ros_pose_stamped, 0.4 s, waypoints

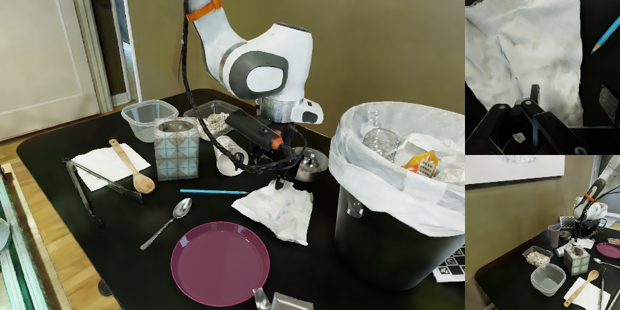R 569 -151 57, -3 -1 -100, 8 100 -1, 67. Camera 119 -501 492, 57 61 -55, 75 -66 4
pose: {position: {x: 0.5690, y: -0.1505, z: 0.0570}, orientation: {x: -0.039, y: -0.999, z: 0.005, w: 0.013}}
gripper: {position: 0.0666}

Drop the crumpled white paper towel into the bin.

pose: {position: {x: 0.5738, y: -0.1502, z: 0.0076}, orientation: {x: -0.035, y: -0.999, z: -0.002, w: 0.001}}
gripper: {position: 0.0656}
